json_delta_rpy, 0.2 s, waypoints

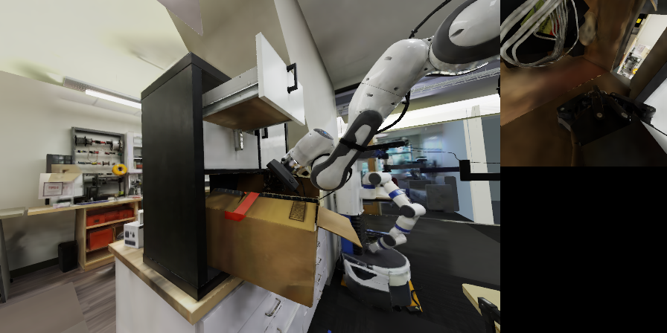R 748 -113 300, 80 -17 -57, 59 24 77, 0. Camera 380 524 370, 57 -82 5, -82 -57 -5

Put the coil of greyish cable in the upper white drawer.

{"arm": {"position": {"x": -43.1, "y": -5.1, "z": -6.8}, "rotation": {"roll": -1.1, "pitch": 9.0, "yaw": -2.1}}}
